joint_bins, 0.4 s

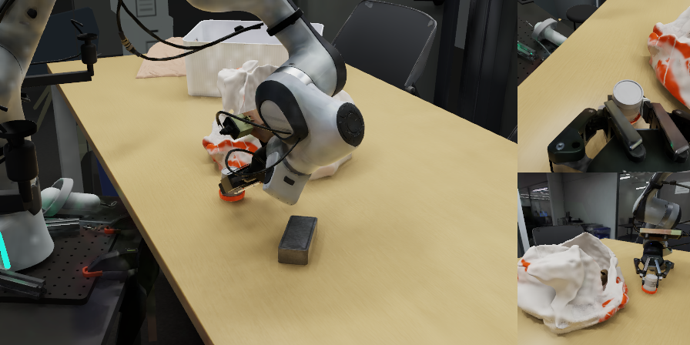R joints 13 27 -15 -120 39 96 19, 394 131 30, -58 58 -57, 70 71 0, 41. Camera 471 -1087 591, -2 92 -40, 100 2 0

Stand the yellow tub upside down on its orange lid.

128 129 128 129 128 127 128 207
